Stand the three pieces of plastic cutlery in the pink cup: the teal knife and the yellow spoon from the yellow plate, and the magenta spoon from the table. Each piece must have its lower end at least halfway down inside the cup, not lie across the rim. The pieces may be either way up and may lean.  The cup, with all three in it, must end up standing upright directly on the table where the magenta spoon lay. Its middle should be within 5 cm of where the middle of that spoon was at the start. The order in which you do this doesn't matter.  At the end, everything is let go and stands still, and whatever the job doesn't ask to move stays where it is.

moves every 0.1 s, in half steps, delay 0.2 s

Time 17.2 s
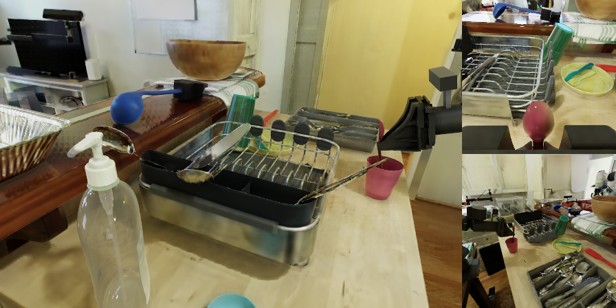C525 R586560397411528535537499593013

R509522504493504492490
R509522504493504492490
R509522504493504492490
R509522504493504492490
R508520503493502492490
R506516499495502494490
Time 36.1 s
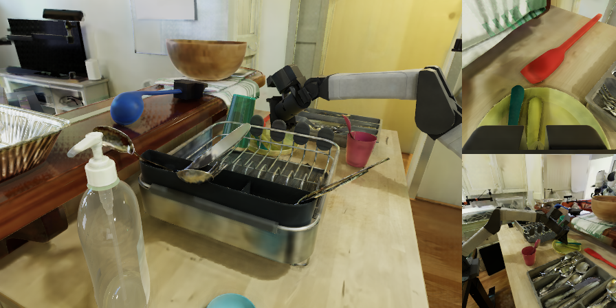C525 R535581467473556578596509527000

hold
R504506501
R507510500
R508508499
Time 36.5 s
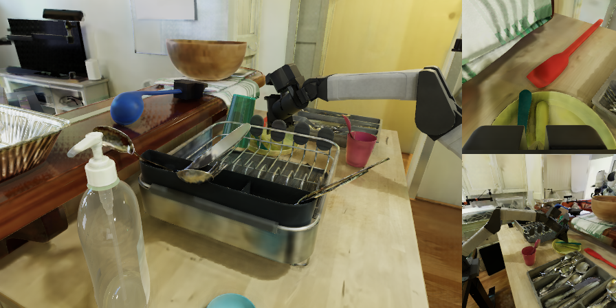C525 R532579466472553580596511526000

R508508499
R506504499
R502494501
R499490502
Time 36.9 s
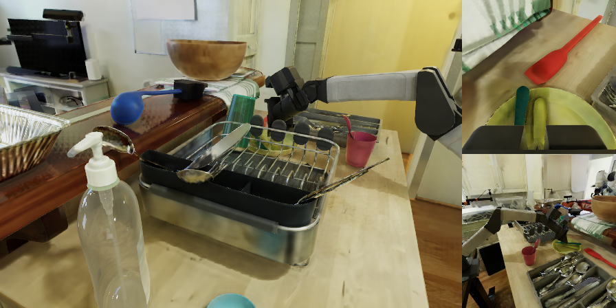C525 R533581466473554579596510526000

R499490502
R499490502
R499490502
R498490499
R498490499
R498490499
R499490502
R499490502
R498490499
R498494499
hold
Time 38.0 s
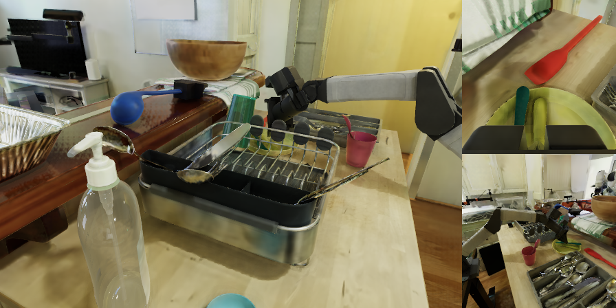C525 R533581466473554580596511526000

hold
hold
R502504497
R502504497
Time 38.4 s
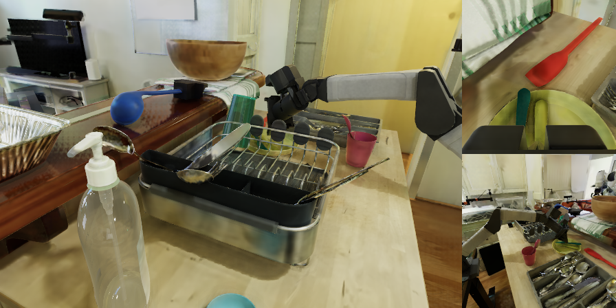C525 R533580466472553580596511526000

R501502498498500499528
R501502498498500499528
R501502498498500499519
hold
hold
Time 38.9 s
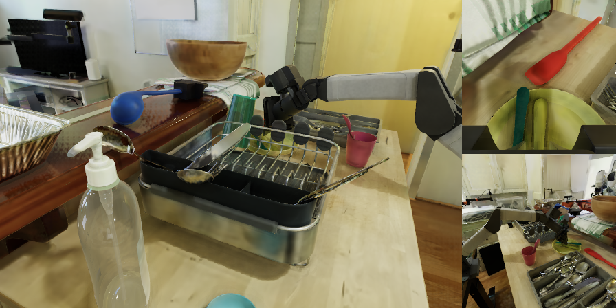C525 R533580466473554580596510526030

hold
hold
hold
R499514494500498497500
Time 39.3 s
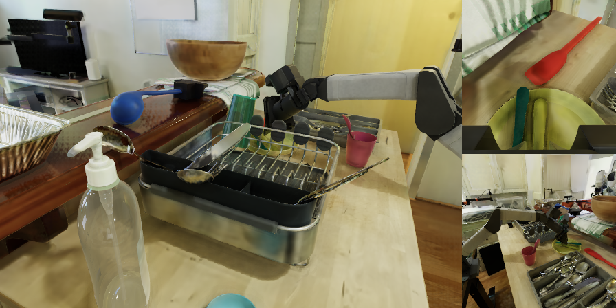C525 R533580466473554580596510526028

R498524489496498495500
R500524490496498495500
R502532491496498495500
R502538491495498494500
R502544491495498494500
R502548491493498492500
R502554491494498491500
R502560491494498491500
R502562491493498490500
R502560491493498490500
R502560491494498491500
R502554491494498491500
R502550491493498492500
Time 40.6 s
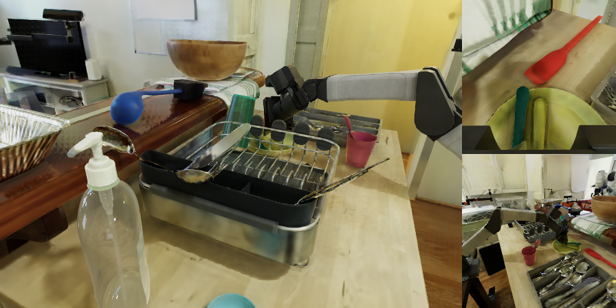C525 R533581466473555579596510526028

R502548491495498494500
R502546491495498494500
R502538494496498495500
R497518498
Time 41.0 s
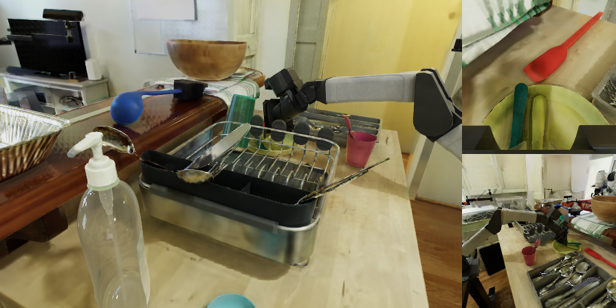C525 R534585465475557578596508526028

R494500501
R496500502
R497500500
hold
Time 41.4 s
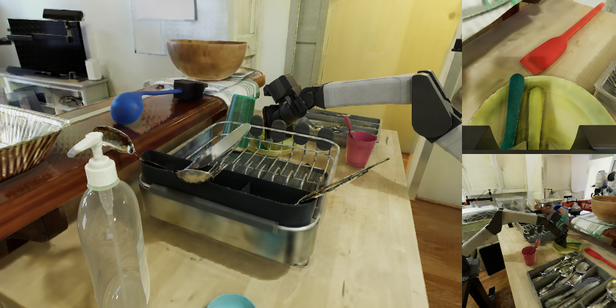C525 R534587465475558578596507526028

hold
hold
hold
R498500499498500499473
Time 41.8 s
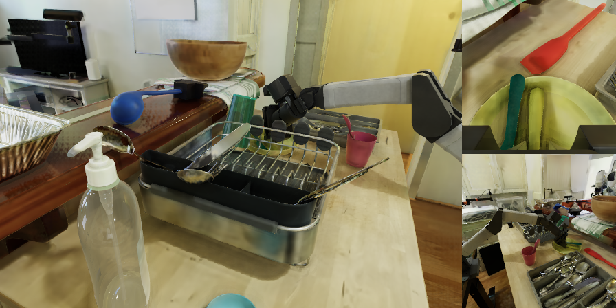C525 R534587465475557578596507526028

R498500499498500499473
R500500500500500500486
R500500500500500500488
R500484500502500501488
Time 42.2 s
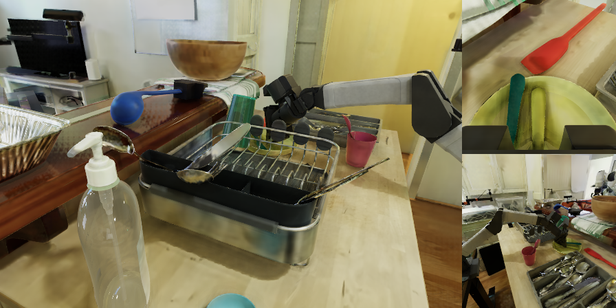C525 R534587465475557578596507526013

R500470500502500504488
R505448496502500501490
R508424493500500500490
R517388487500502503490
R522364487502502507490
R547366473496506509490
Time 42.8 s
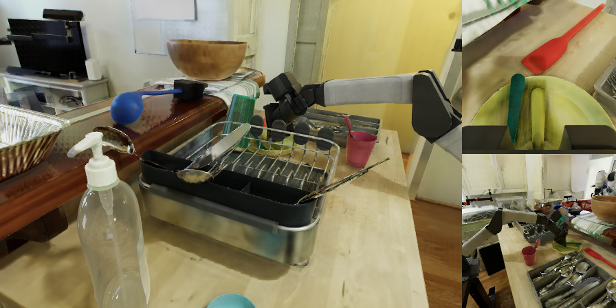C525 R534582465474557578596507527013

R568356461489510512490
R560360469494510515490
R574354463489516522490
R594370457482520521490
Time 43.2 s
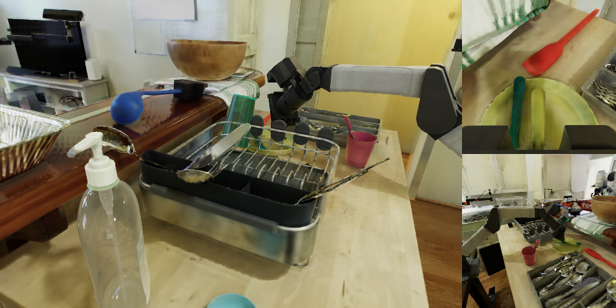C525 R537572460475561575596508526013

R610394454474522518490
R614408457471524519490
R609414456473524520490
R580432462481518516490
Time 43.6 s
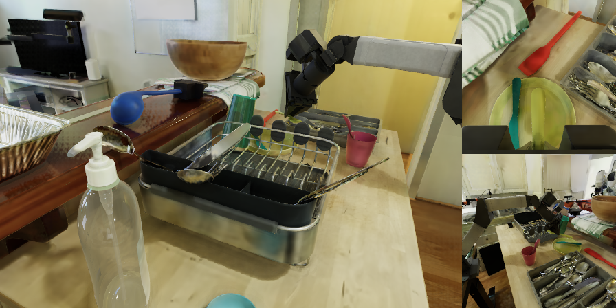C525 R548559455475567570597518517013

R576436457481516516490
R579434454478516516490
R592430449474520518490
R604420450474522518490
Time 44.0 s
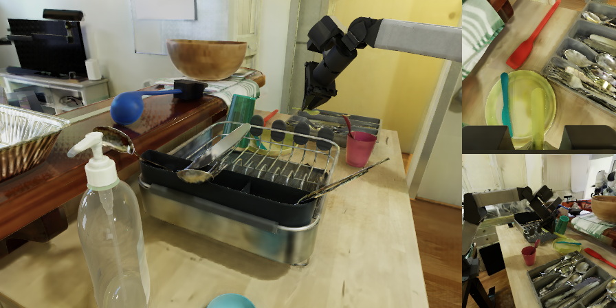C525 R558555450477574563597523508013

R606418446473522520490
R599424443473520520490
R594434435469520519490
R594442430467520518490
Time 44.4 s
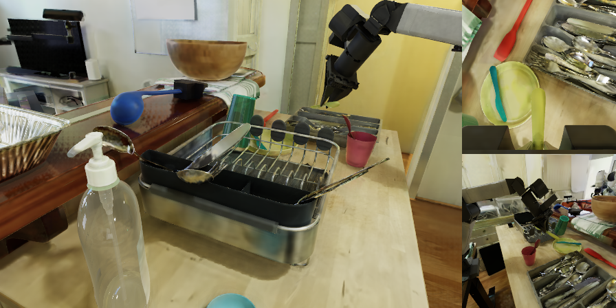C525 R571548445477580555595530495013

R584450433469516515490
R580456427465514517490
R574462423460514520490
R571478420457514518490
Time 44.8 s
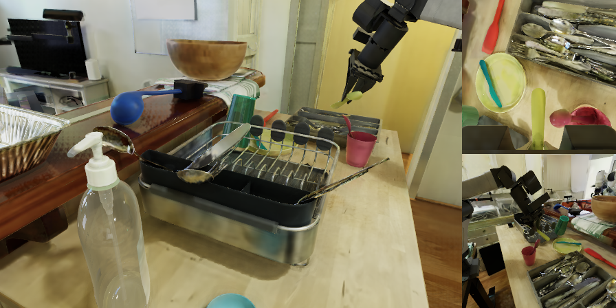C525 R581544439476587543592534483013

R563488424459514515490
R548490434466512512490
R540488445474512508490
R536484457482512507490
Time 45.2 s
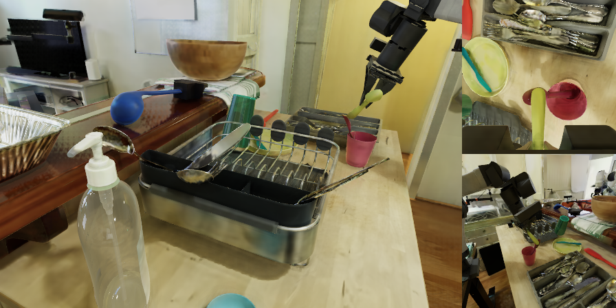C525 R590547431473593524589533470013

R533480465488512506490
R532478469492512504490
R531476475495512504490
R529476477496510505490
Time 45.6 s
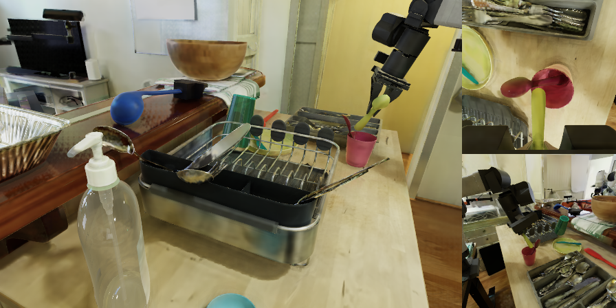C525 R593551428474596514588529464013

R531476478496510505490
R532476476495512504490
R527472480499510504490
R523468482502508504490
